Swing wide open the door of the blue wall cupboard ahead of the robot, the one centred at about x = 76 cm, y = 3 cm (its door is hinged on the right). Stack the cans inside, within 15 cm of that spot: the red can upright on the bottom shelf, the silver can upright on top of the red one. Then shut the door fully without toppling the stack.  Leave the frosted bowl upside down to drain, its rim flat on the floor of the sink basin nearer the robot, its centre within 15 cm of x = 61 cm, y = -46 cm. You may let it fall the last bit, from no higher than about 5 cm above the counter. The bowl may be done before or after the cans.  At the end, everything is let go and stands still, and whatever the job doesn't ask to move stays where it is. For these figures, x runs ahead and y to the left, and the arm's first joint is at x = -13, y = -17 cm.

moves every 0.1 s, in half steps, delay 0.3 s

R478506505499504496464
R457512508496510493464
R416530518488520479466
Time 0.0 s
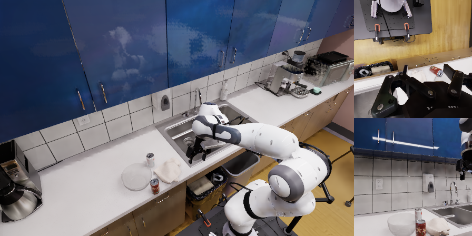C538 R527725431485595473415474455088e597635348

R381544527480530467476
R349562541476536452485
R328578551472540442494
R319588555479542434500
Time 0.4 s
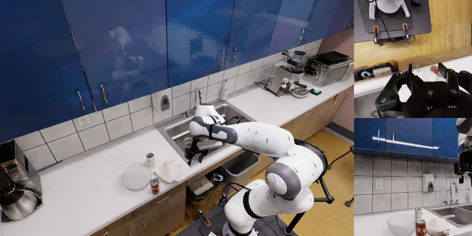C538 R521727431490595471410479462058e591633356

R321592557485542429500
R331590556500540429500
R338582553514538430500
R347572542532536436500
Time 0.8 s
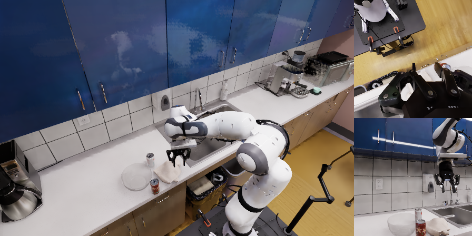C538 R494740436512592462401507486052e566635381

R354564531546536440500
R365552517558534448500
R377546507566534455500
R394538498573534462500
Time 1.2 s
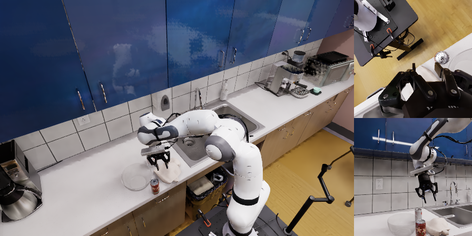C538 R474752440532590470406534504052e545645395

R408532494575534468500
R420528486577534474500
R428524482579534478500
R435520476581534481500
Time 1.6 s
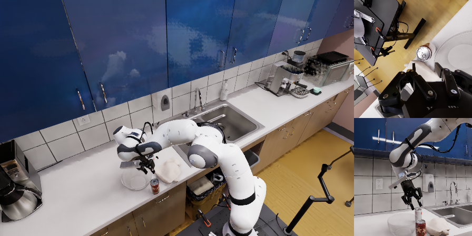C538 R457759438546589495417545532052e528656395

R440518472582534486500
R446518470583536490500
R449516464584536492500
R456514466579534494500
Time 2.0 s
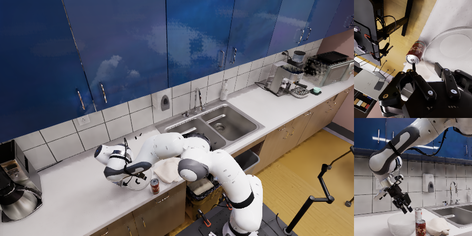C538 R446764432556580524430530564052e515667386

R459512467574532495500
R468512475564528498500
R473510481557526499500
R485508492541520499500
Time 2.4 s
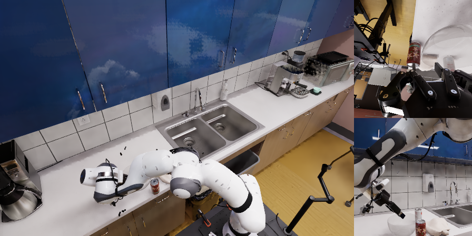C538 R441766425562567540441507580052e507677377

R492506499531516500500
R494500505518510500500
R496494508513506500500
R498490507507504499500
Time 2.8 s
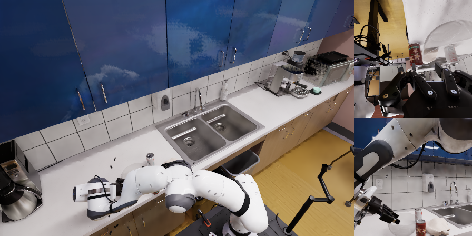C538 R439769421567557548449488585052e502688372

R500488503
R501490502
R501492502
R501496502
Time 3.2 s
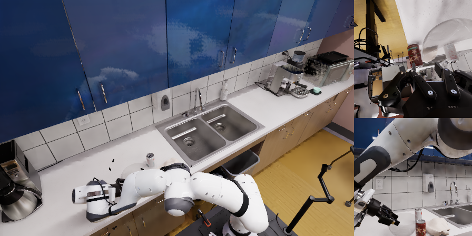C538 R438769422567556548451484586052e501692371

hold
hold
hold
hold
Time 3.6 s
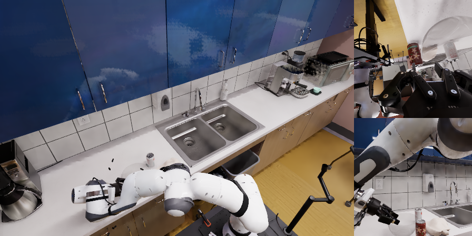C538 R439769422568555548452484586052e501692371

hold
hold
hold
R511498509
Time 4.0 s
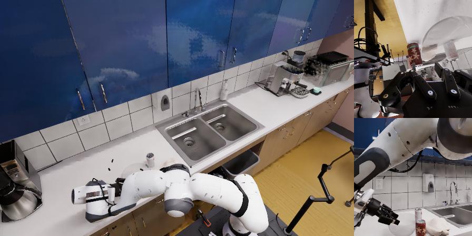C538 R439769422568554549452483586052e501693371

R520498517
R535516526
R544532531
R547544531
R549550530
R543542524
R538534517495498504500e514452491
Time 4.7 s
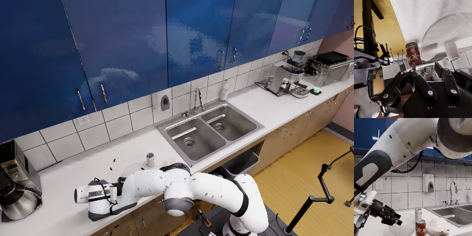C538 R442772426570552549452483586052e501692372

R530524511495498504500e512456487
R525518502495498504500
R523518496494498505500
R522518495491500505500
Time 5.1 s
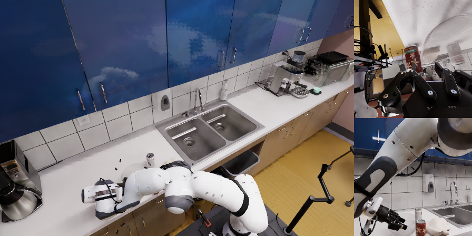C538 R447778431570551550452482586052e502690373

R519514492491500505500
R516510491492502506500
R512506490491502508500
R511504488491502508500
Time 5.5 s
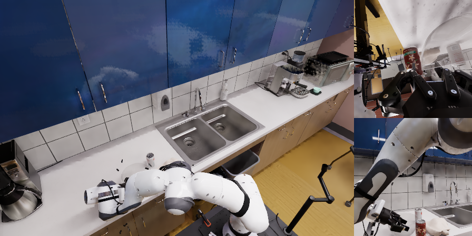C538 R448780432569550551450482585052e502689372

R511504488492502506460
R511504488492502506460
R514504491494502505460
R515506493496502501460
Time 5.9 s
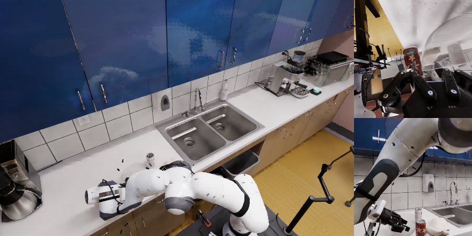C538 R448780432569552551451482585050e502688372

R515506496497500500469
R512508498499500498478
R506508500500500497487
R501504502502500499495
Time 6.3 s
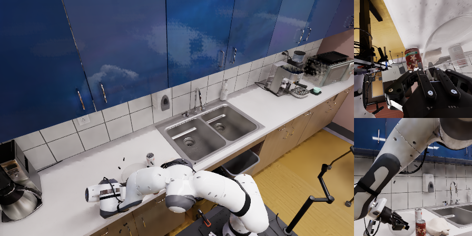C538 R449780431568555549452483586014e503685372

R498504501
R498504501
R498504501
R498504501
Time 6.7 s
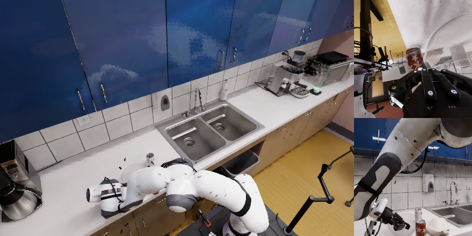C538 R450780430568555549452483586005e504683372

R498504501
R498504501
R492484509494498505496
R486462517488496510496
R472428542474490522496e538418517
R463394562462484532496e561384535
R468366592449482545496
R476350612439482554496
R503360631438490563496
R522374641439496567496
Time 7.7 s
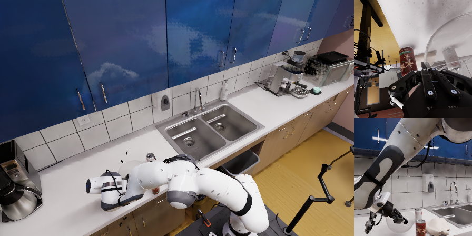C538 R443772439557568545448487584005e509675376

R549406642447508568496
R563432637453516568496
R580462632460526568496
R588480627466534568496
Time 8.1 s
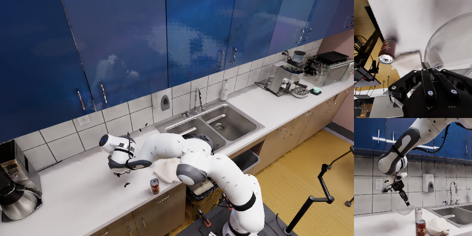C538 R445753466526595518452496588005e524658390

R596496623470540564496
R600504619475546563496
R602510615476548562496
R601516614478550561496
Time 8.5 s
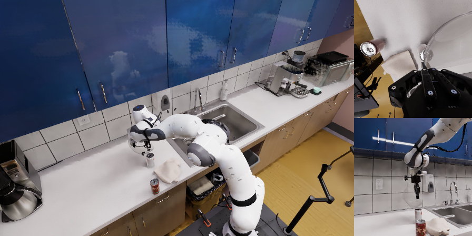C538 R458752486499600500470500595005e536652401

R601520614479550562496
R599526618479550562496
R596534623482548562496
R593542629482548562496
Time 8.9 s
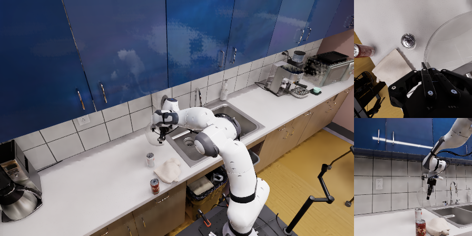C538 R476757505467594492498508600005e546652411

R588548632483548564496
R582550635483546567496
R575550638481542571496
R571548644484538574496
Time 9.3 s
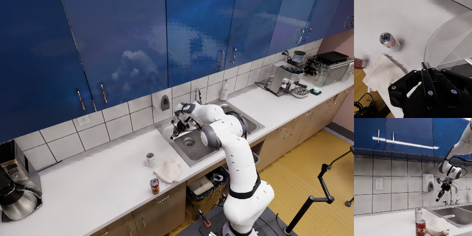C538 R495765523439579497523522595005e556657423

R564552647487534574496
R558554647489532574496
R541556633493526566496
R525558617496520558496
